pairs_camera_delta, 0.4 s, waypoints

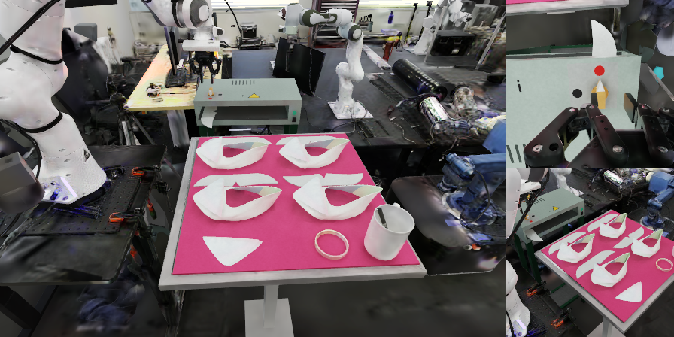R -194 -374 1173, -1 78 62, -100 -2 2, 40. Camera 632, 0 -78 -63

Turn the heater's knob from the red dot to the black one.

position x=+8 y=-7 z=+12 rotation rx=+0.7 ry=-0.3 rz=-0.6 grip=+1
